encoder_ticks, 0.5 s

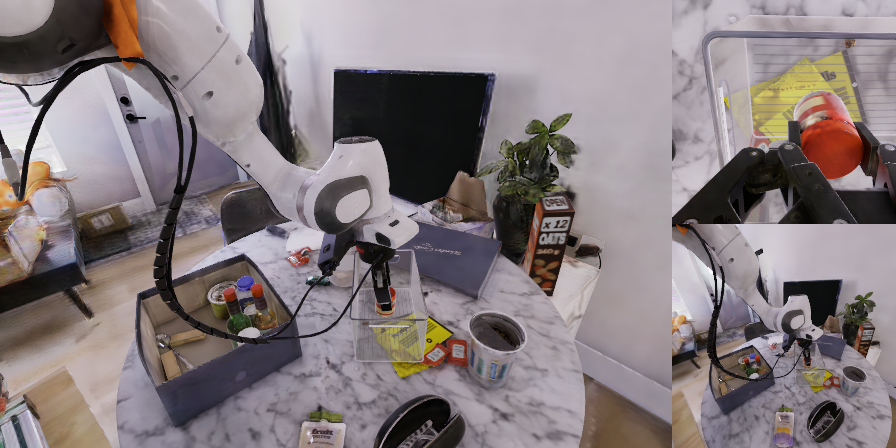R joints -3 34 -9 -110 -2 151 46, 636 -147 121, 8 -12 -99, 82 57 0, 42. Camera 179 -436 601, 65 59 -48, 64 -76 -7
2019,2434,1940,797,2030,3761,2573,42

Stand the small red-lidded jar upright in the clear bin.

2009,2549,1949,858,2043,3817,2577,2
